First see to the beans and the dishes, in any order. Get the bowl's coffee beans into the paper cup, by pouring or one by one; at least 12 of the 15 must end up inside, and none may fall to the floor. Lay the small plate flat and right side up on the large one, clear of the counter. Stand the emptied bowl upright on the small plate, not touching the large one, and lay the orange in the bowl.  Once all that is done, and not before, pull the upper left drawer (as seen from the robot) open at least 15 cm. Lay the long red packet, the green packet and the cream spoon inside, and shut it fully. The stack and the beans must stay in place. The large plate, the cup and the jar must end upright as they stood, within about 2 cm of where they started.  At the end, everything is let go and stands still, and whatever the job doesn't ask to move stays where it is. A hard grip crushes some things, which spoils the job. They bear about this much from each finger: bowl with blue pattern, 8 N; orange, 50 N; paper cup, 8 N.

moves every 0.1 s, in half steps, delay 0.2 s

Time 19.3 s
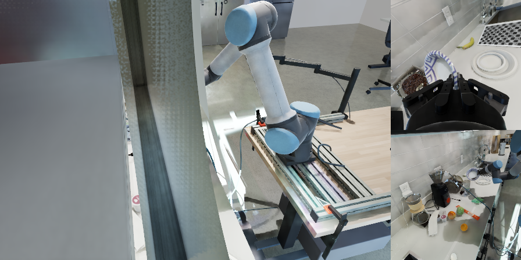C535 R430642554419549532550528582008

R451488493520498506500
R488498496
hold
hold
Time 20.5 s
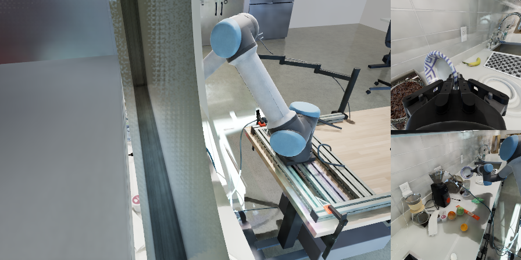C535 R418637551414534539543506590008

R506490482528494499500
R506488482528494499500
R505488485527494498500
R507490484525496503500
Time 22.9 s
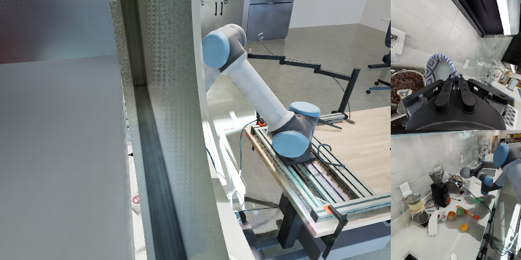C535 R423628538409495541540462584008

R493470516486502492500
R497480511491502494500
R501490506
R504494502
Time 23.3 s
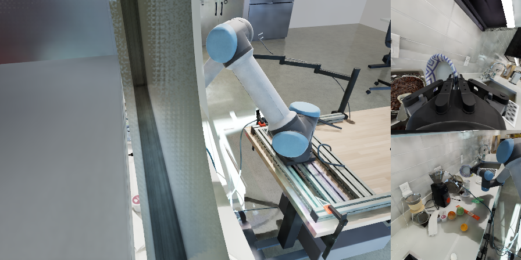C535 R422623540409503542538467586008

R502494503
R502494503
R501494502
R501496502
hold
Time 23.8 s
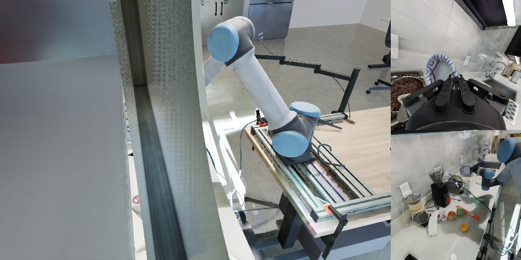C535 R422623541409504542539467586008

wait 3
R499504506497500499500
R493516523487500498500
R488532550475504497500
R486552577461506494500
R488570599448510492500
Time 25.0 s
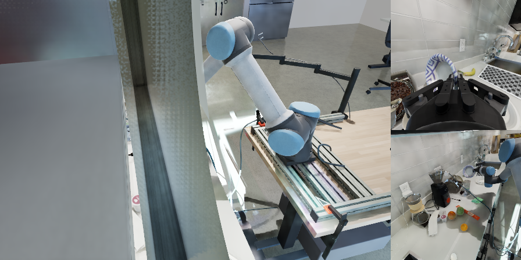C535 R419638564414528543546505589008

R534608634416534493500
R544608628414538494500
R554602617417540495500
R558592605421542495500
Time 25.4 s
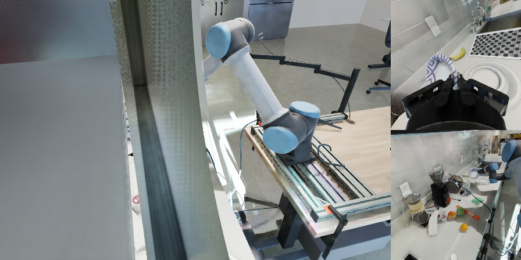C535 R425656589424554538563544564008

R560582590431542495500
R556570576439538496500
R551558560448534497500
R538544542460526496500
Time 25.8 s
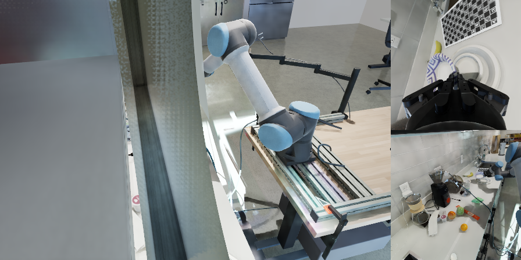C535 R436670606435571528576562521008

R525530525476516499500
R511518510490506499500
R504512502
R502510499
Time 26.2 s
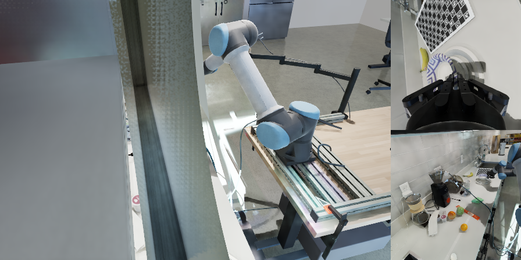C535 R441675612438576522578563500008

R500510500
R500510500
R500506500
hold
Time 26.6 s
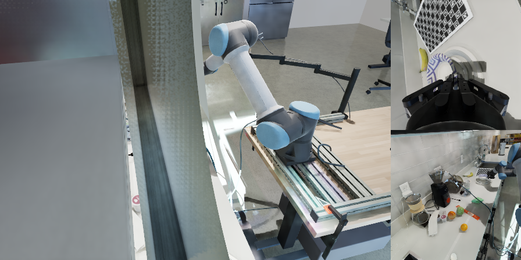C535 R441676612439576522578563500008

hold
R497514499500500493500
R494538499501498478500
R494546499500498474500
R496530498501498483500
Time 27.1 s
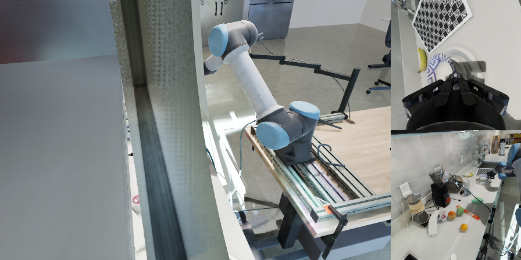C535 R441679612442579522581559500008

R497508499
hold
hold
hold
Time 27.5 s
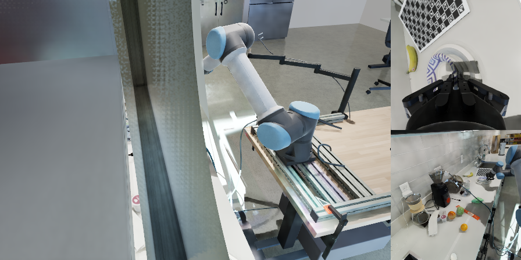C535 R440682612448583522585553501008

hold
R499500498500500500508
R499500498500500500508
R507490496500500500507
R513480494
R516476495
R514474496
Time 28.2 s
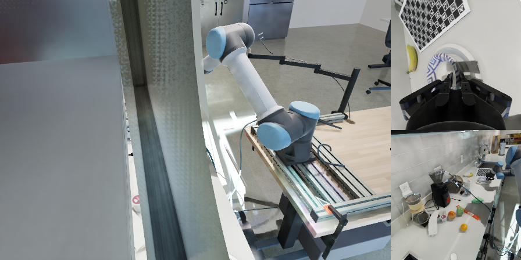C535 R441681611448583521585553501016

R516470495
R516470495
R514468496500500500540
R514468496500500500540
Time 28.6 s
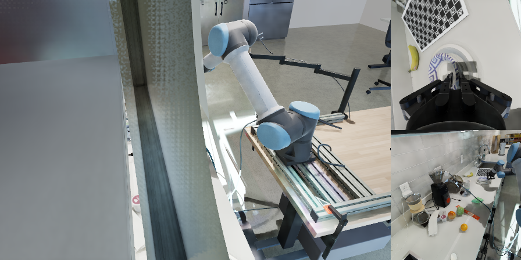C535 R443677610448583521585553501016

R517462497500500500540
R513470499501500502540
R507480500501500502540
R503490501501500502530
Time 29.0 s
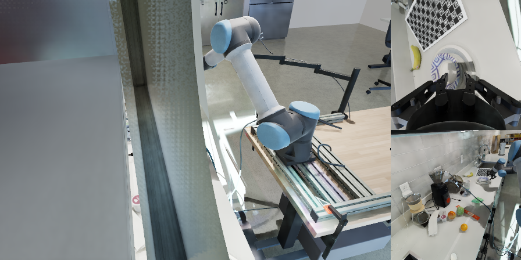C535 R445673609449583521585552501055

R503492501500500500517
R503492501500500500505
R501494502
R501496502
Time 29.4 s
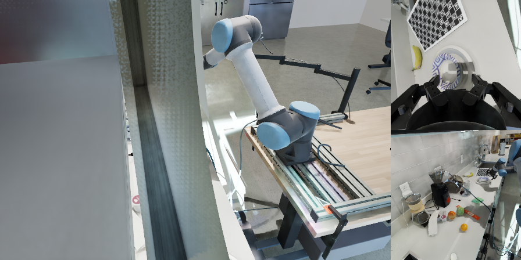C535 R446672609449583521585552501085

hold
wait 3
R493494481500496500500
R473482425500488496500
R450464343500474488500
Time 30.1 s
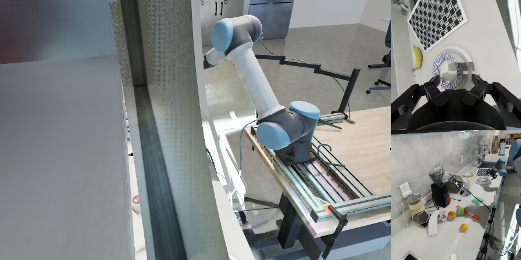C535 R446672609448583521585553501085

R437448257500460481500
R447438190502446477500
R471458283502462485500
R493458257505458481500
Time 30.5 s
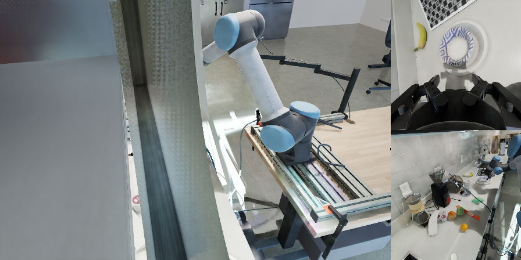C535 R436663571453588510587544521085

R523454206505448478500
R522460239505454481500
R557464242505452481500
R593466221507444477500
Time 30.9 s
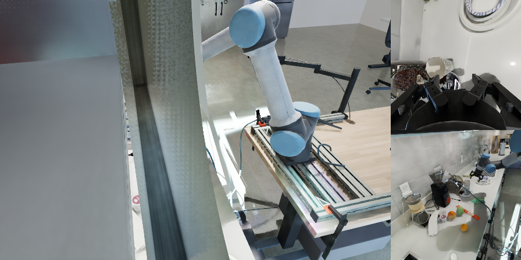C535 R438654522462593500581533548085

R587470256507450481500
R607476286508452483500
R636484291509448480500
R622486317508454483500
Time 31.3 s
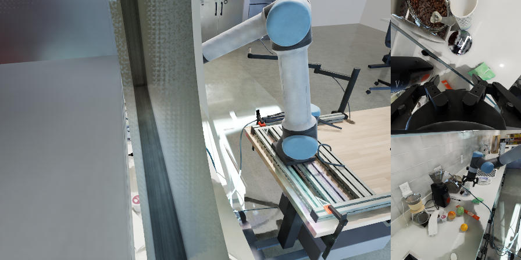C535 R452650484474596494569523569085

R617492359508460486500
R620496379507464489500
R642496365508456486500
R591500423506472491500
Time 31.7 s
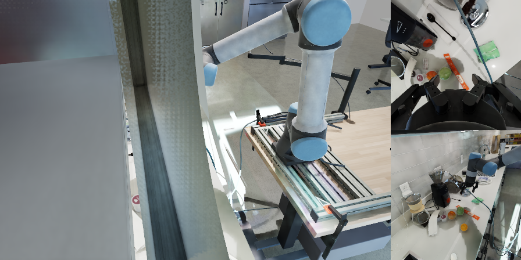C535 R477647450486599493546512588085

R541502468504488495500
R511502491
R503502498
R502504499
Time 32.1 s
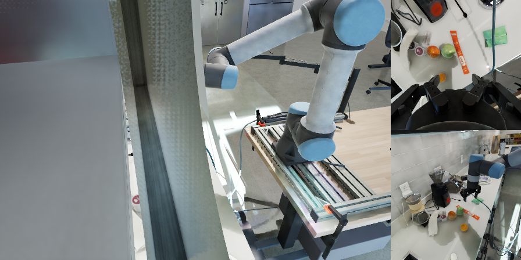C535 R488646441490599494536509593085

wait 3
R505530462502490496500
R520592380507466489500
R545650307513446483500
R554642321512450485500
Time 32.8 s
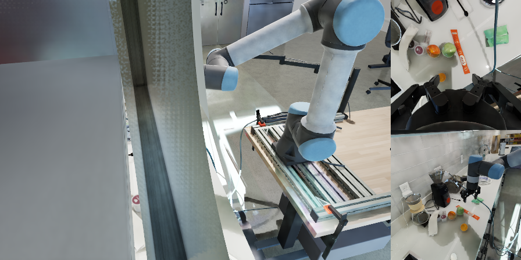C535 R489652433493600496530506595085

R535578405507474493500
R510522475502492499500
hold
hold
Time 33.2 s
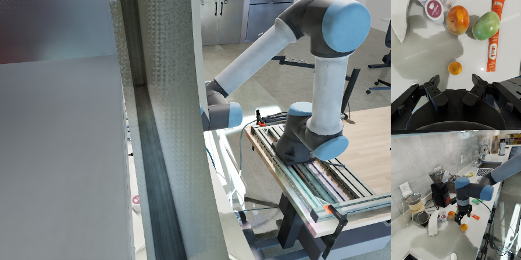C535 R496670411500600500508500600085

hold
R497536499
R493604497
R496632498
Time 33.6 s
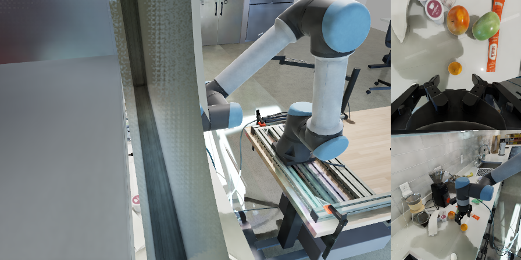C535 R496671411500600500508500600085

R501588497
R502526499
hold
hold
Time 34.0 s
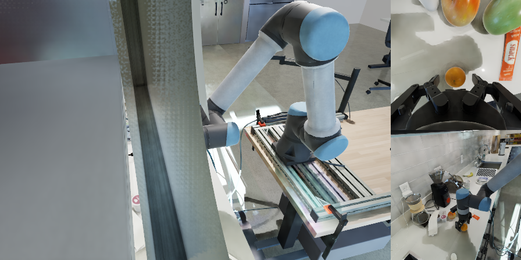C535 R495687410500600500508500600085

hold
R500500500500500500460
R500500500500500500460
R500500500500500500460
R500500500500500500460
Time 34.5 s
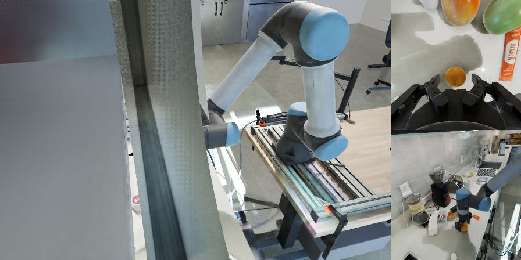C535 R495687411500600500508500600068

R500488500500500500473
R500476500500500500480
R499472498500500500480
R497470499500500500480
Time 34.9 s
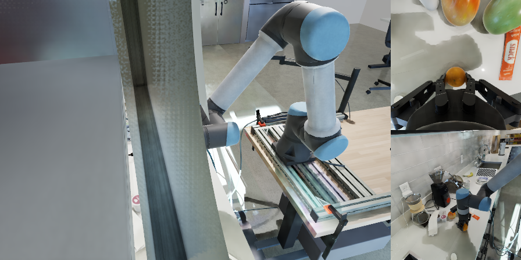C535 R496687411500600500508500600045

R497468499
R497470499
R497482499
R497492499
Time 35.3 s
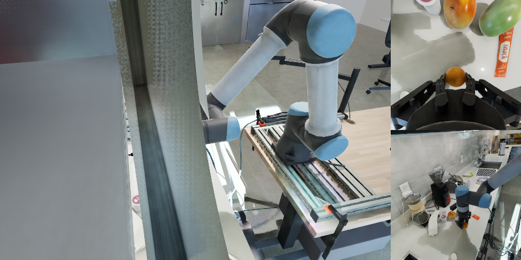C535 R496681410501600501508499600045

R498496501
R498496501
hold
hold
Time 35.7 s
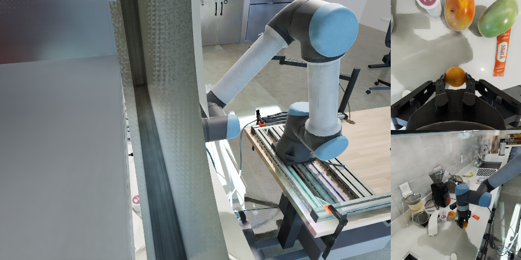C535 R495680411500600500508500600045

hold
R483484522498504501490
R443442582496512505490
R401388667495524508490
R390346740495532510490
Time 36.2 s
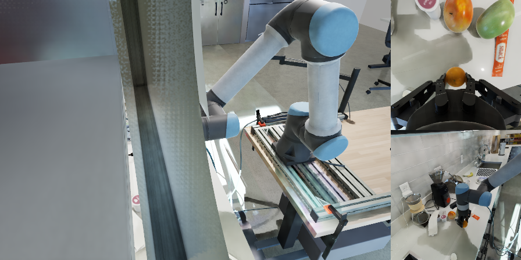C535 R492677415500600500511501599045

R432394671498522508490
R456394673498520508490
R475398666498520508490
R480392672498522508490
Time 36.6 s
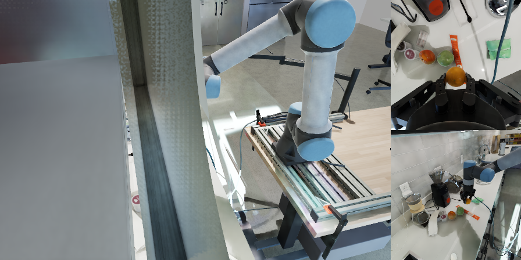C535 R478656448494600498525503597045

R496450580500510504490
R500488519
hold
hold
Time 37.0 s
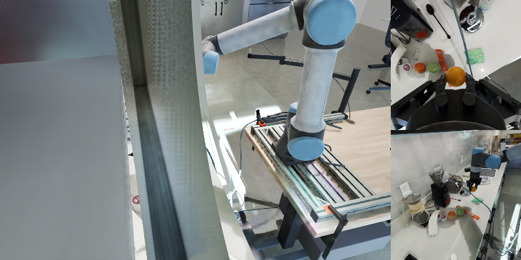C535 R475642469490599498534505594045

hold
R488502512
R459500540499506503490
R415498588499512506490
R376500638500520507490
R353510688501524509490
